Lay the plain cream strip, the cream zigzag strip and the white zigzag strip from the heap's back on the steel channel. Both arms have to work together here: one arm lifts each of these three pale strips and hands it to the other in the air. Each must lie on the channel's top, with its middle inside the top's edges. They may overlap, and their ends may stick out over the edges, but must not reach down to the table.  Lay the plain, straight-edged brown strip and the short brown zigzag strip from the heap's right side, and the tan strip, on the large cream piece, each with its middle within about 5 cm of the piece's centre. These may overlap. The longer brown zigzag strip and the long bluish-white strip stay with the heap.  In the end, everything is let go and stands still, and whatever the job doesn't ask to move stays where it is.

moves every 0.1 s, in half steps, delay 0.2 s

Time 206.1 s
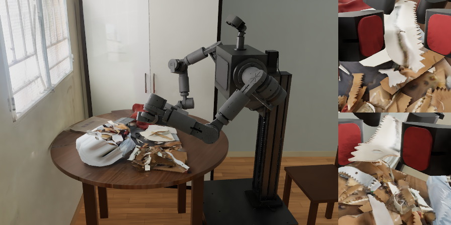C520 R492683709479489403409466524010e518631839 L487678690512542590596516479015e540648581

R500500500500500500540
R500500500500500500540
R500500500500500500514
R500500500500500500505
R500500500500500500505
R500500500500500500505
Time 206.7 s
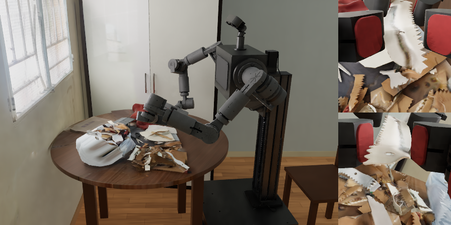C520 R491682709478488403409466524042e518631839 L487677690512542590597516480011e539648581

R502500502500500500540 L500496500
R501502506500500500537 L500494500
R505502513500500500530 L500484500
R506502515500500500519 L498474500
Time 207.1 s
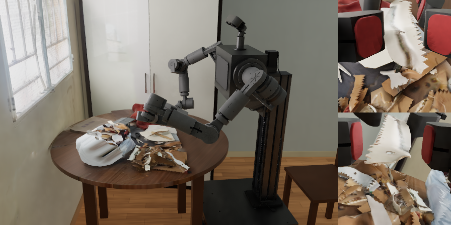C520 R491682709478488403409466525087e518631839 L487677690512541590597517480011e539648581

R507502513500500500505 L498478500
R507500511e493498493 L498480500
R505500511e491498491 L496480500
R503500508 L496480500
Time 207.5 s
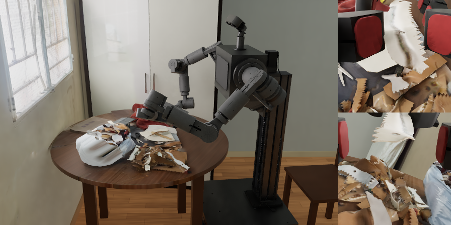C520 R492683712478489403409466525106e518631840 L487673691512542590596517480011e538646581

R503500506 L496482500
R503500506 L498484500
R505500507 L498484500
R504500504 L498490500
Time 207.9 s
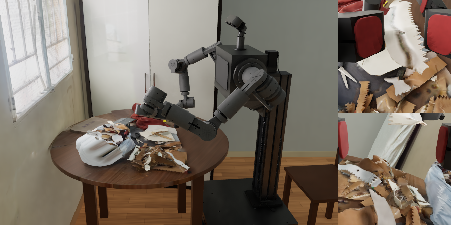C520 R493683713478488403409466525106e518630839 L486669690512542590596517479011e537644581

R502500502 L498490502
R502498502e493498489 L496490502
R502498504e491498487 L496490500
R502500502 L496492500
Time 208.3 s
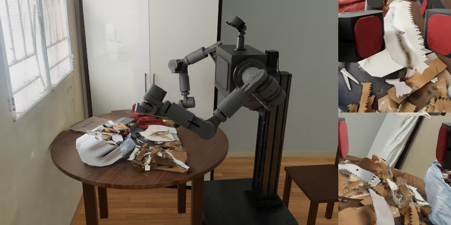C520 R493683715478489403409466525106e518630840 L485667690512542590596517479011e536643581

R502500502 L498492502
L498492502
R502500502 L498494500
L498494500
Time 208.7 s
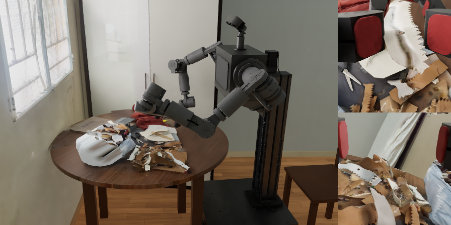C520 R493683715478489403409466525106e517629839 L485665690512542590596517479011e535641581

R502498502 L498494500
L498494500
Re493500489 L498496500
R502500500e493500487 L498496500
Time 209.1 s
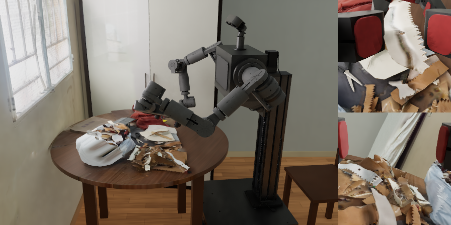C520 R494683715478489403409466525106e517629839 L484664690512542590596517479010e534640581

L498496500
R502500502 L498496502
L500496502
L498496500
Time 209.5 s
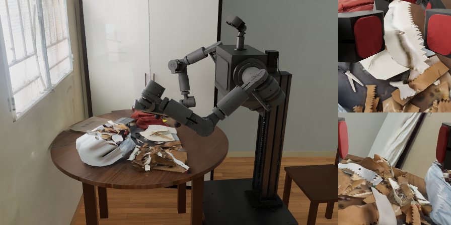C520 R494683716478489403409466525106e516629838 L484663690512542590596517479010e534640581

R502500502 L498496500
L498494500
L498494500
Re493500489
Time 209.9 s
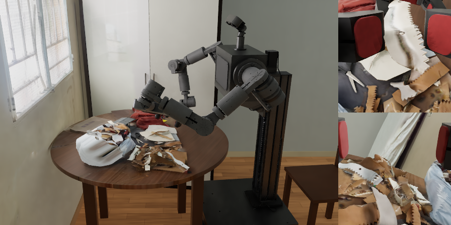C520 R494683716478489403409466525106e516629838 L483662691512542590596517479010e534639581

Re493500489
hold
hold
hold
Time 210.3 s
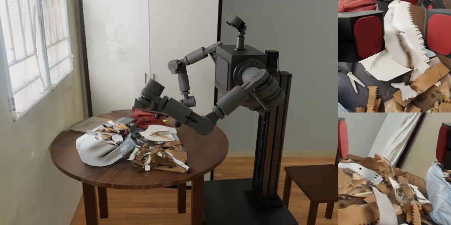C520 R494683716478489403409466525106e515629837 L483661691512542590596517479010e533639581

hold
R496510502502502496500e500498500
R492534503510510485500e501488510
R497562508519516474500e502478518
R513576511524516466500e504474523
R529570511522512466500e504476521
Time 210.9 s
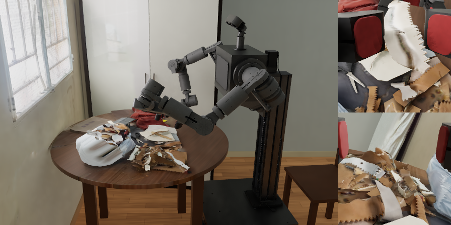C520 R494688716473495404408472527106e515627838 L483661691512542590596517479010e533639581

R529546507512508477500e505486513
R512518503505504492500e502498504
R500504502
hold
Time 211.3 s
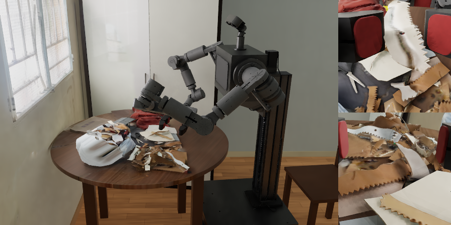C520 R499700717467513407406487532106e516623841 L483661691512542590596517479010e533638581

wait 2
L493506507496498498500e496496504
L469522525490490495500e491492513
L441542544485480492500e487490525
L417554560481472492500e482486534
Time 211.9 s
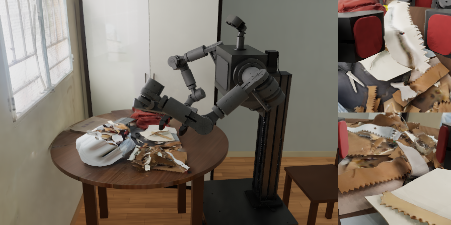C520 R499700718466513407406486532106e516623842 L481663693510545589597514482009e532637583

L400552572478468496500e479480542
L389542581482466502500e479476550
L386522585485466506500e480476552
L394500585491468513500e482474552
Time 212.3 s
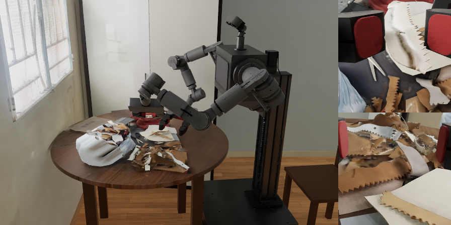C520 R499700718466513407406486532106e516623842 L460674708492557582600509504009e529634591

L410476587496474518500e487480547
L433462581500482516500e489480543
L455460566503488514500e492484533
L476472540503494510500e496492516
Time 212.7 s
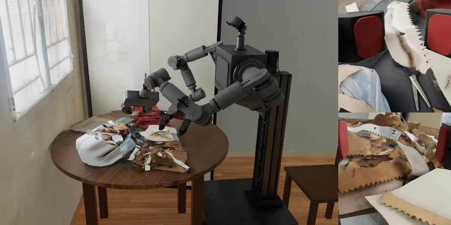C520 R499700718466513407406486532106e516623842 L443672724473559576596517521009e526630600

L492490515e499498506
L498498504
hold
hold
